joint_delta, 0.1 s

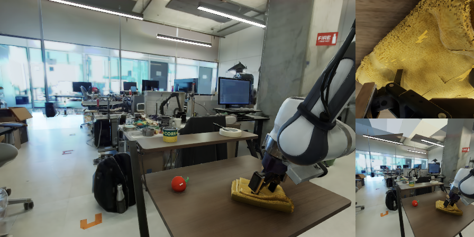R joints 5 50 -2 -112 5 176 -5, 637 28 11, 23 1 -97, -7 100 -1, 89. Camera 263 526 361, 90 -40 -17, -40 -92 4

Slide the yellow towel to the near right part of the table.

R462494521481491500471499
